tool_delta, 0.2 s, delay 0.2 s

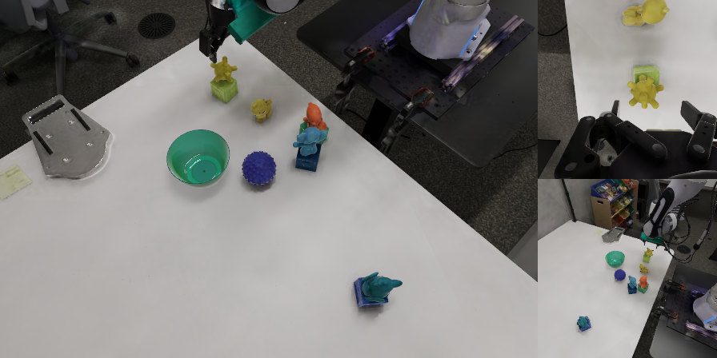R -113 666 687, -12 99 7, -68 -3 -73, 87. Camera 826, -1 90 44, 100 1 0

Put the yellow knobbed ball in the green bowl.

R489505520502497512501
